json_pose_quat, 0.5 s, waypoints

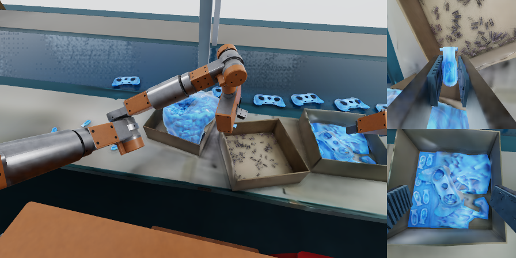R 550 -461 156, 54 1 -84, 7 -100 4, 88. L 526 -30 122, 18 -16 -97, -97 11 -20, 16. Base. Head 11 49. Camera 59 14 605, 65 13 -75, 20 -98 0
{"right": {"position": [0.550, -0.461, 0.156], "rotation": [0.007, 0.959, 0.040, 0.280], "gripper": 0.088}, "left": {"position": [0.526, -0.030, 0.122], "rotation": [0.014, -0.656, 0.745, -0.120], "gripper": 0.016}, "base": [0.000, 0.000, 0.000], "head": [0.200, 0.848]}

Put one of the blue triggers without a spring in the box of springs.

{"right": {"rotation": [0.006, 0.959, 0.041, 0.280]}, "left": {"position": [0.492, -0.124, 0.041], "rotation": [0.008, -0.632, 0.759, -0.155], "gripper": 0.010}, "base": [0.000, 0.000, -0.001], "head": [0.198, 0.845]}
